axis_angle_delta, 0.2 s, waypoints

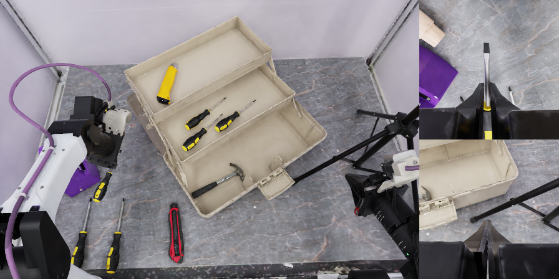R 229 -265 246, 92 22 -31, 23 -97 0, 0. L 346 305 90, 28 -6 -96, -30 -95 -3, 5. Camera 28 37 842, 45 0 -89, -3 -100 -1

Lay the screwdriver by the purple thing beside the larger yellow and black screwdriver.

right position: 0.0 0.0 0.0; rotation: -0.14 0.15 0.98 0.9
left position: -0.2 0.0 0.1; rotation: 0.51 -0.83 0.22 0.4; gripper: 0.0
